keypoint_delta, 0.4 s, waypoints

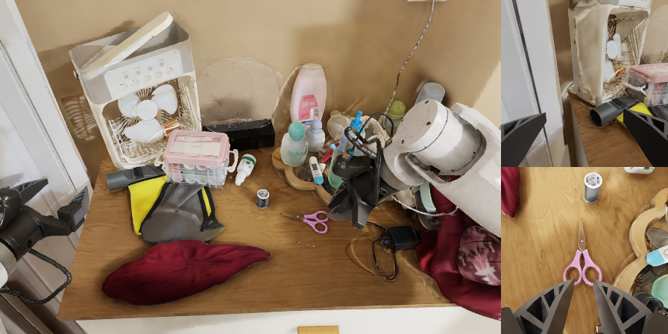R 167 612 411, -45 89 12, 25 0 97, 21. L -336 560 422, 22 28 94, 97 1 -23, 90. Camera 661, 1 76 65, 100 -1 0

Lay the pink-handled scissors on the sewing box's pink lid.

R484538504502499500498500492
